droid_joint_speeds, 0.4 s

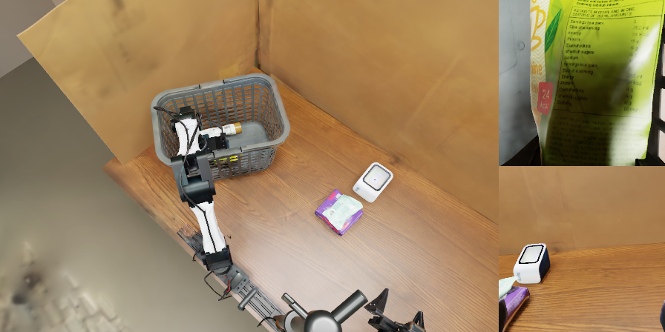R joints 5 1 0 -3 -4 11, 243 -219 200, 99 15 -2, 15 -98 -16, 101. L joints 55 119 95 -70 14 94, 250 543 89, 16 -19 -97, -63 -77 4, 40. Camera -59 40 1150, 32 31 -89, 66 -75 -2

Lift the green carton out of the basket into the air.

[0.00, 0.00, 0.00, 0.00, 0.00, 0.00, 0.01, 0.01, 0.00, 0.02, 0.00, 0.01, -0.01, 0.61]
